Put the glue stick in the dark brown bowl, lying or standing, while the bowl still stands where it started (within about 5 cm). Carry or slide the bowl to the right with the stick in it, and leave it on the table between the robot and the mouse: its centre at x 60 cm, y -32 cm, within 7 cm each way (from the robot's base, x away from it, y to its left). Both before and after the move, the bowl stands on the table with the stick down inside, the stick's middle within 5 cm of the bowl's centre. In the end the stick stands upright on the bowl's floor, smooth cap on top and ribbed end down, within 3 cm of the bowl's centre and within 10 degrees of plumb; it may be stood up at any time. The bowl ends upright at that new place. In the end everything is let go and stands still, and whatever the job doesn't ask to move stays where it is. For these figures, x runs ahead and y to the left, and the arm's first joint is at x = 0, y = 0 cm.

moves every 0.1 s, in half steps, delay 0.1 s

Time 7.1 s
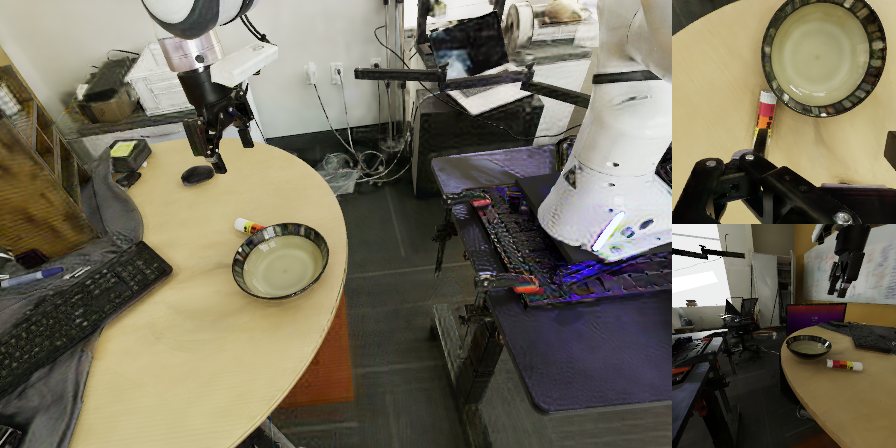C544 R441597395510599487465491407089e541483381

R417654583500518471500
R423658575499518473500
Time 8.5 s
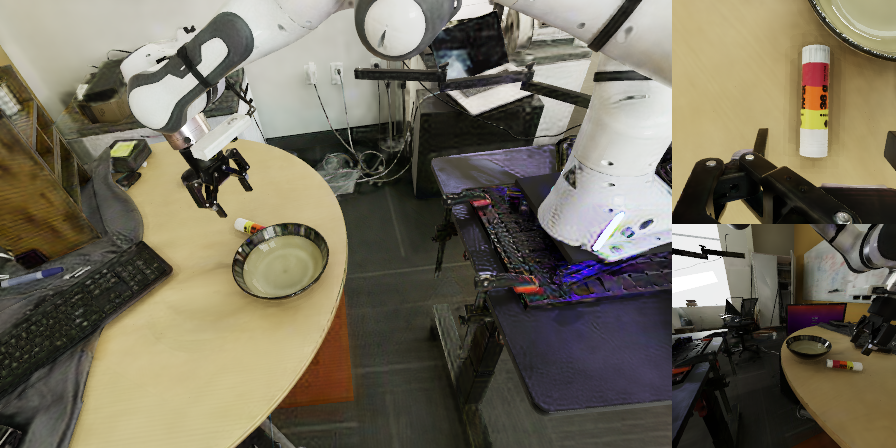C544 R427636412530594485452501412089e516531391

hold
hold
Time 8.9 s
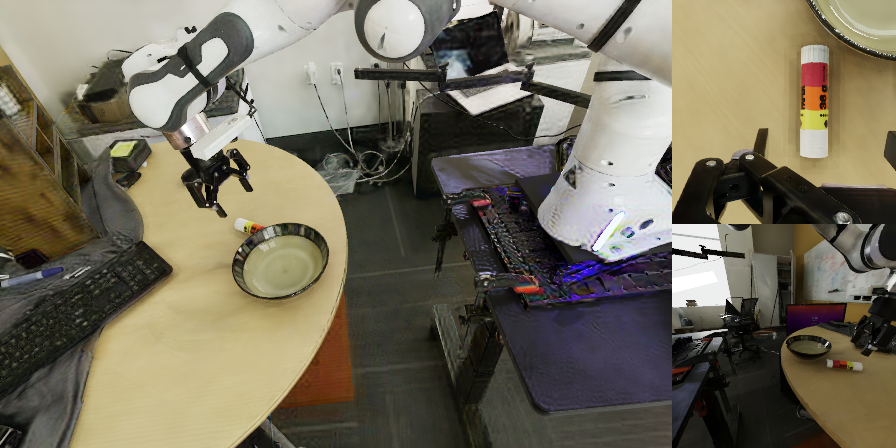C544 R427636412530594484451501413089e516531391

hold
R505518496500498500487
R509538493500498500487
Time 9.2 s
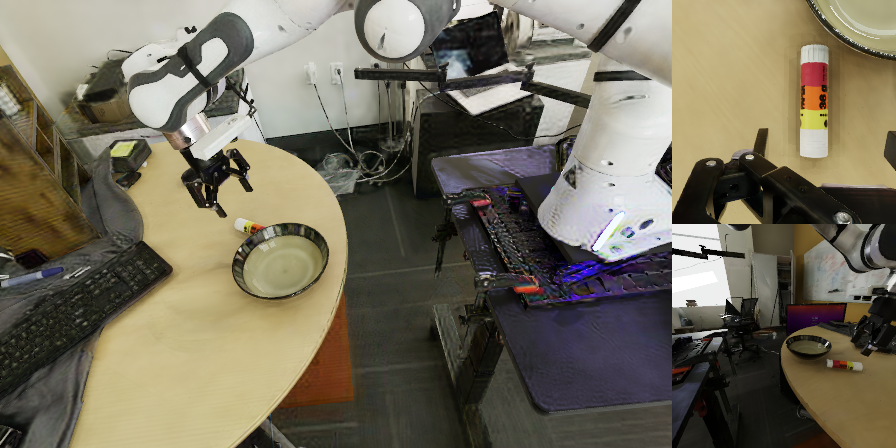C544 R427636412530594484451501413087e516532391

R512564490500498500475
R514584490500498500484
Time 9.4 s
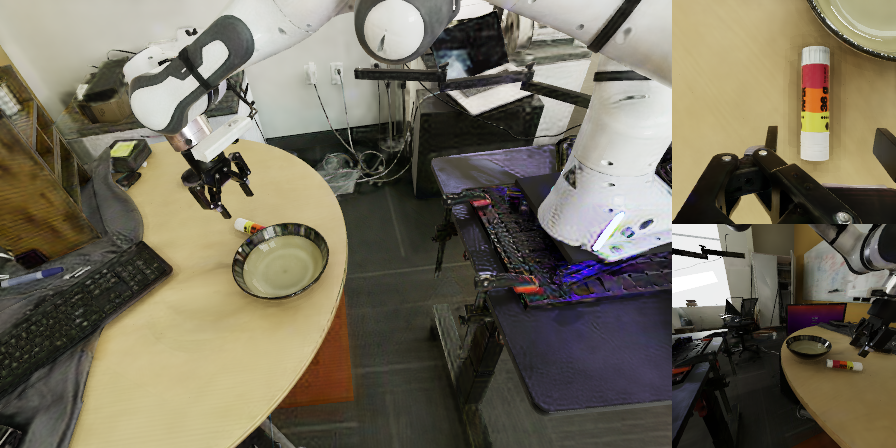C544 R428638411531594484451501413075e516532391

R510580493501498502480
R505568495501498504490
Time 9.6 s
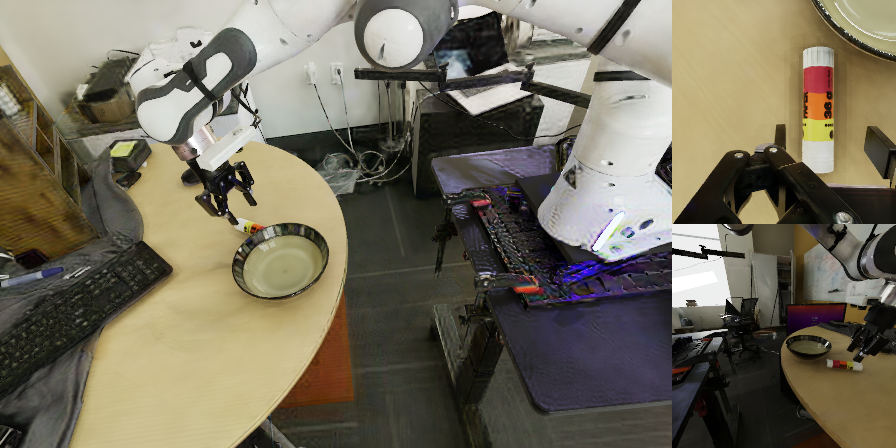C544 R430644410532594484451501413062e516535391

R499544496501498504495
R495524497
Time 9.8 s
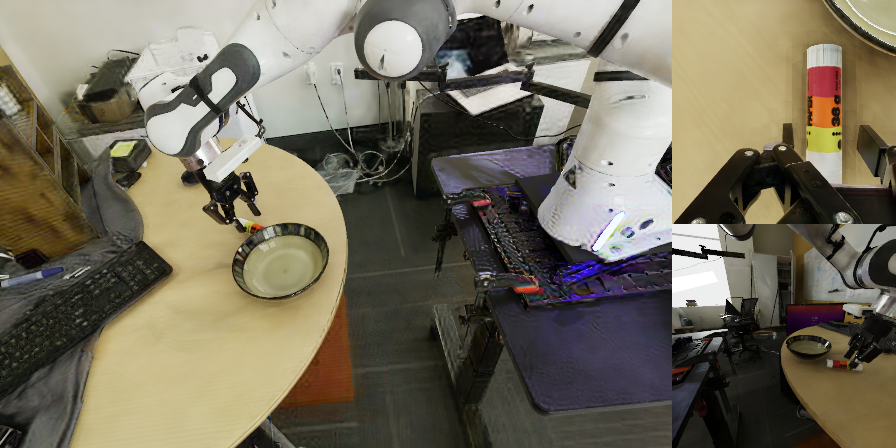C544 R431648410532593484451502413055e516537391

R494510500
R490504501500498506500
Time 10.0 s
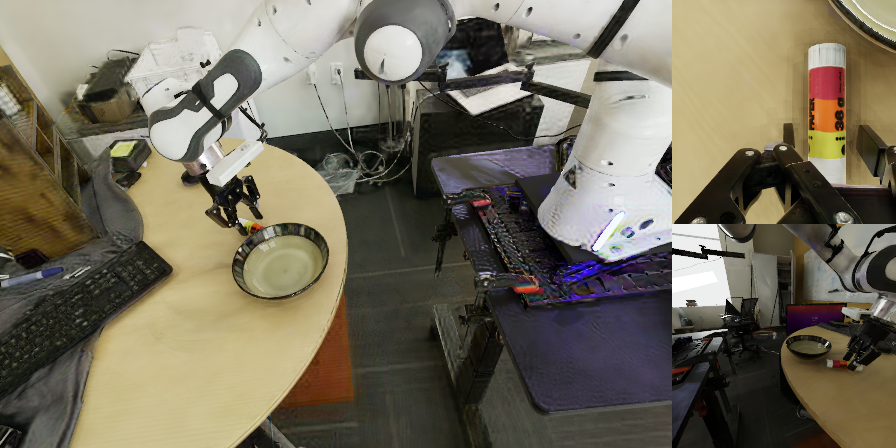C544 R431651410532593484451502413054e515538391

R490504501500498506500
R492504500502496506500
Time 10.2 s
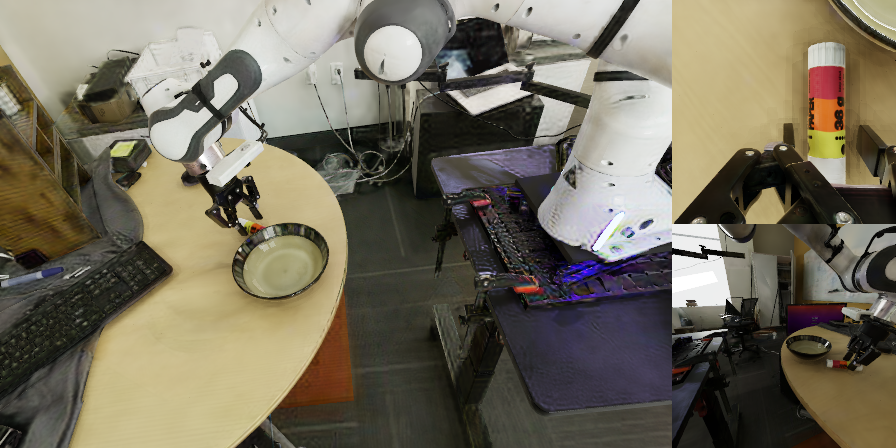C544 R431651410532593484451502413054e515538391

R494506502501496504460
R496506501501496502460
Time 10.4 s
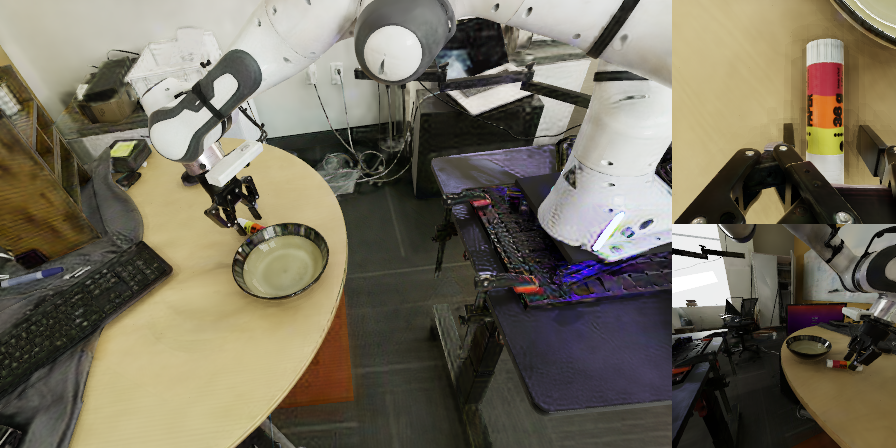C544 R430651410531594484451501413052e515538391

R500506500501496502460
R500506500501496502461
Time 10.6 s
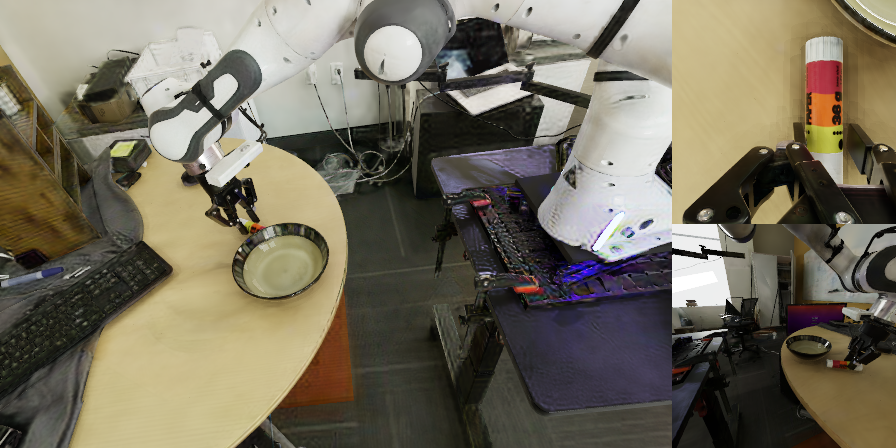C544 R430651410531594484451501413034e515538391

R500504500501496502472
R500504500501496502472
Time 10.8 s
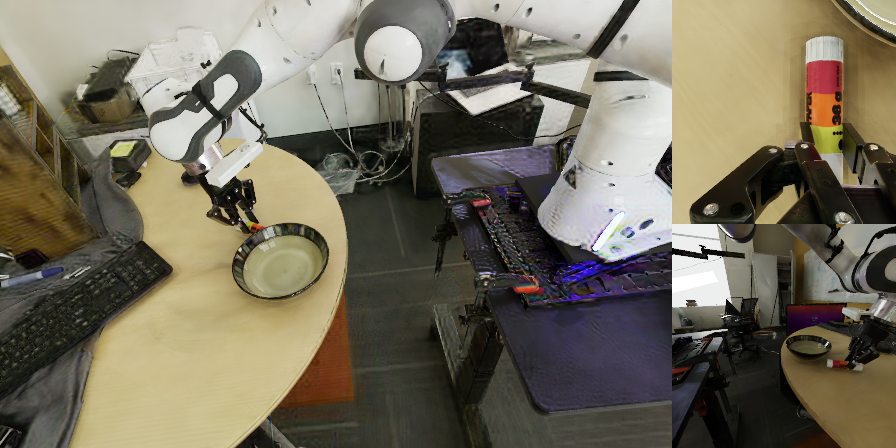C544 R430651410531594484451501413029e515538391

R498498507501498502472
R497492513
